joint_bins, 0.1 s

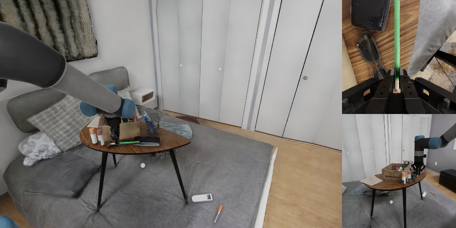R joints -192 -64 102 -128 -90 65, 607 13 57, 0 0 -100, -97 -24 0, 6. Camera -145 -395 572, 90 14 -41, 14 -99 -2

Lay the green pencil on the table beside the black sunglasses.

128 129 128 127 128 128 1
